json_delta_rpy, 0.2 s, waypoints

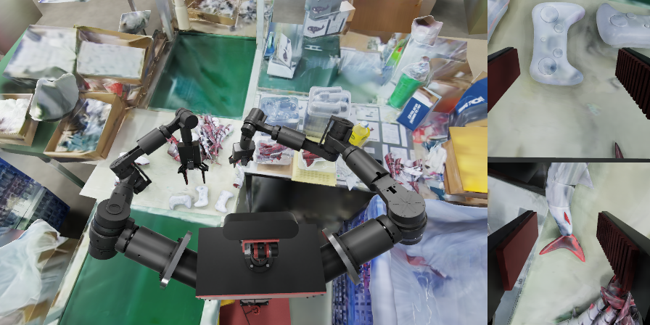R 468 55 86, 11 12 -99, -19 98 10, 50. L 372 272 94, -47 -3 -88, -4 100 -1, 77. Camera -179 30 1318, 47 0 -88, -3 -100 -2

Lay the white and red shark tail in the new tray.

{"right": {"position": {"x": 1.8, "y": 0.3, "z": -13.0}, "rotation": {"roll": 0.1, "pitch": -0.1, "yaw": -0.3}, "grip": 0.61}, "left": {"position": {"x": 0.1, "y": 0.1, "z": 0.1}, "grip": 0.91}}
